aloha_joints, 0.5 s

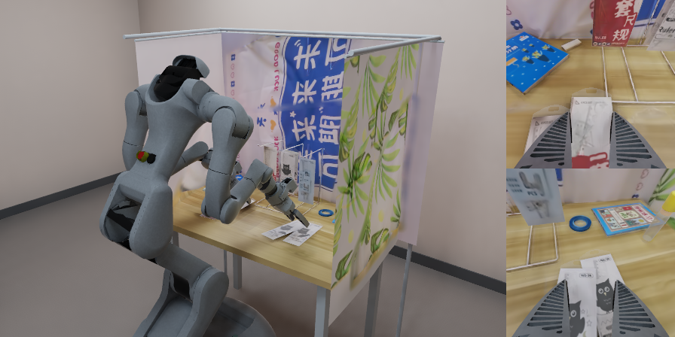R joints -70 4 -13 -126 23 -64 -43, 461 -173 38, 61 -17 -77, -19 -98 6, 80. L joints 65 9 11 -125 -44 64 46, 475 169 37, 61 5 -79, 9 -100 1, 69. Camera -992 -1146 915, 72 61 -34, 65 -76 0
[1.135, 0.162, 0.190, -2.181, -0.764, 1.113, 0.810, 0.58, -1.215, 0.062, -0.220, -2.201, 0.397, -1.112, -0.756, 0.67]

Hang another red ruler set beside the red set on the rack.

[1.036, 0.103, 0.322, -2.071, -0.712, 1.097, 0.839, 0.54, -1.214, 0.062, -0.220, -2.200, 0.397, -1.112, -0.759, 0.66]
